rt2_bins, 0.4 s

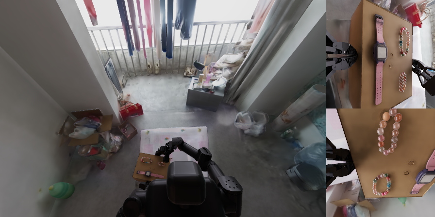R 420 160 109, 0 63 -78, 18 76 62, 0. L 167 240 100, 69 -15 -71, -22 -98 0, 0. Camera -42 78 1361, 65 0 -76, -3 -100 -2

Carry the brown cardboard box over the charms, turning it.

0 130 127 127 127 128 128 255 127 128 129 127 127 128 255
